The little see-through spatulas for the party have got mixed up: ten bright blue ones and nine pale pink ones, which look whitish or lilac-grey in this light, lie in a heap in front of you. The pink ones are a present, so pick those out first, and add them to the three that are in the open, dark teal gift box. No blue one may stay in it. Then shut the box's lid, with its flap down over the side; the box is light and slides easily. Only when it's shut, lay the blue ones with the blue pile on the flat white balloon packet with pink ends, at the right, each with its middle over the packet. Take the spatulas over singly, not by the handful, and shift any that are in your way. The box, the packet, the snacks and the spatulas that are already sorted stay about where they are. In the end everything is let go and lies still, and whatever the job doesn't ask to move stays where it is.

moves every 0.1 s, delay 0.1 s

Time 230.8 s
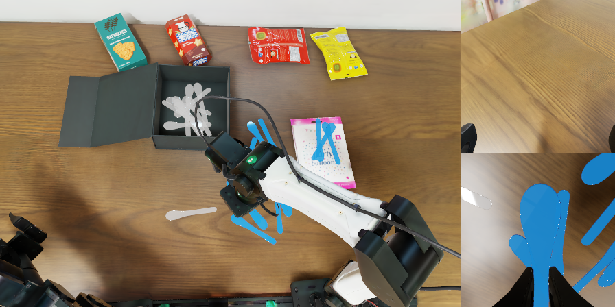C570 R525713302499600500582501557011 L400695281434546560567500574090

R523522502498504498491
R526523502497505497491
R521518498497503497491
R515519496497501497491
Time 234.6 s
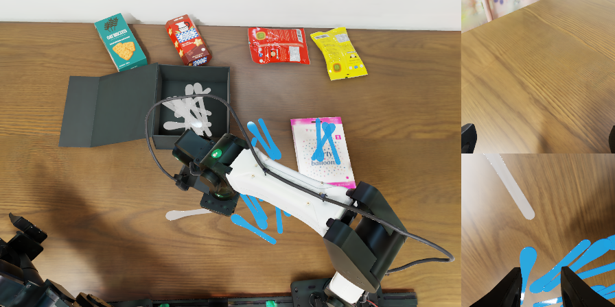C570 R511710302503600498529501596028 L400695281434546560567500574090

R457492495501471503500
R460493495501471503500
R463496495501474502500
R465499495500478502500
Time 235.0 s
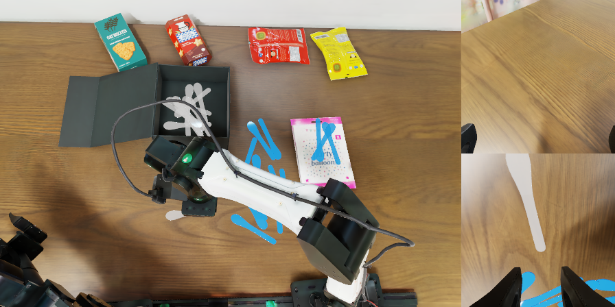C570 R500711301503600498502501600028 L400695281434546560567500574090

R473498495500484502500
R484501495500490502500
R491502495501494503500
R494504494500496502500
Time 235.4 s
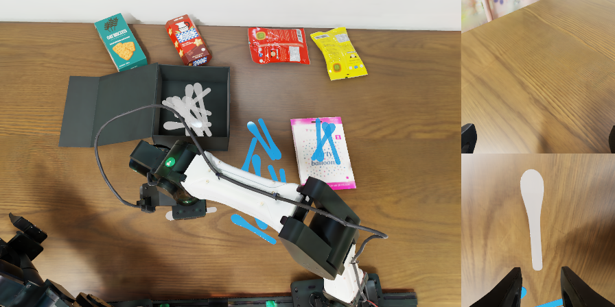C570 R494713300503600499488502599028 L400695281434546560567500574090

R498506492500497501500
R500506491
R500506491
R499504491
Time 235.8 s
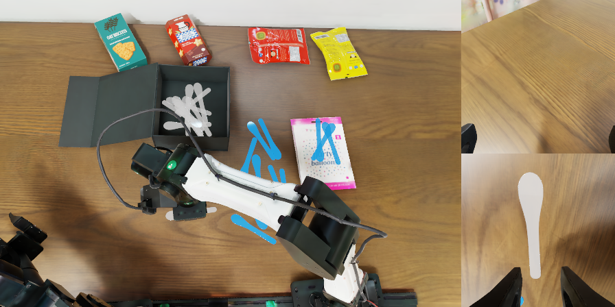C570 R495716300503600499487501599028 L400695281434546560567500574090

R498502492
R497499492
R497497493
R496495493
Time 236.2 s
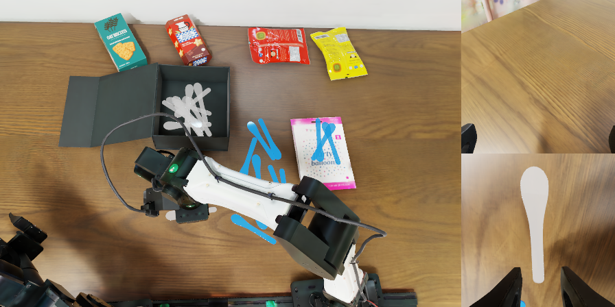C570 R496719299503600499487502599028 L400695281434546560567500574090

R495494494
R495493494
R494493494
R495493495
